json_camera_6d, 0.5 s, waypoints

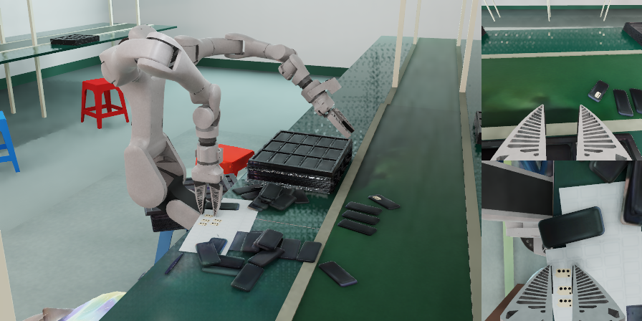R -107 169 1808, 0 94 35, 95 11 -29, 37. L 417 -112 2071, 65 76 -2, -39 32 -86, 60. Camera 799, 0 -94 -34
{"right": {"position": [-0.107, 0.169, 1.808], "rotation": [0.315, -0.331, 0.889, 0.949, 0.114, -0.294], "gripper": 0.037}, "left": {"position": [0.417, -0.112, 2.071], "rotation": [0.646, -0.572, -0.506, -0.393, 0.319, -0.862], "gripper": 0.060}}

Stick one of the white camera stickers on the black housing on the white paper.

{"right": {"position": [-0.106, 0.174, 1.807], "rotation": [0.322, -0.326, 0.889, 0.947, 0.110, -0.303], "gripper": 0.037}, "left": {"position": [0.418, -0.113, 2.071], "rotation": [0.646, -0.571, -0.506, -0.395, 0.317, -0.862], "gripper": 0.060}}
